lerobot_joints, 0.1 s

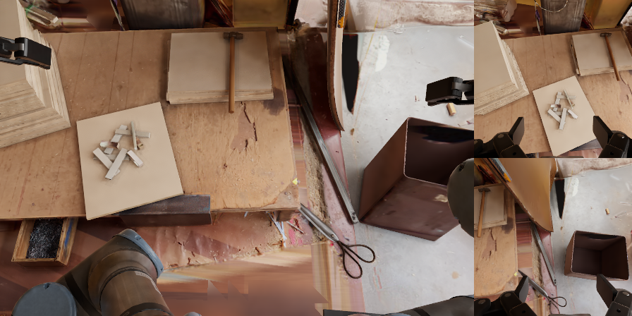R joints -73 -53 -113 -77 83 17, 374 -365 422, 47 1 -88, -2 -100 -2, 88. L joints -44 -53 -109 -86 69 41, 377 365 443, 50 1 -87, 2 -100 0, 87. Camera -23 -24 909, 47 3 -88, 8 -100 1
{"right_j1.pos": -73.0, "right_j2.pos": -53.5, "right_j3.pos": -112.9, "right_j4.pos": -76.6, "right_j5.pos": 82.7, "right_j6.pos": 16.7, "right_grip.pos": 100, "left_j1.pos": -44.1, "left_j2.pos": -53.3, "left_j3.pos": -109.3, "left_j4.pos": -85.6, "left_j5.pos": 69.4, "left_j6.pos": 40.5, "left_grip.pos": 100}

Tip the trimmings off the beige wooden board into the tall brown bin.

{"right_j1.pos": -65.3, "right_j2.pos": -50.4, "right_j3.pos": -116.4, "right_j4.pos": -75.3, "right_j5.pos": 79.4, "right_j6.pos": 26.4, "right_grip.pos": 55, "left_j1.pos": -48.0, "left_j2.pos": -56.0, "left_j3.pos": -111.8, "left_j4.pos": -79.3, "left_j5.pos": 71.2, "left_j6.pos": 36.4, "left_grip.pos": 100}
